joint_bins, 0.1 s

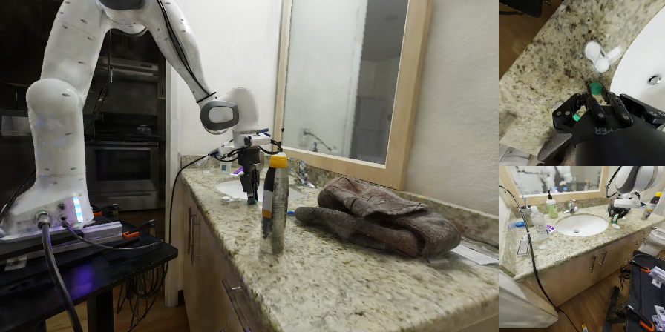R joints -21 16 -22 -135 4 158 23, 388 -388 15, 5 -14 -99, 94 33 0, 31. Camera -241 -822 242, 80 58 -15, 59 -80 5

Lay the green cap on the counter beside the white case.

128 128 128 128 128 128 128 27
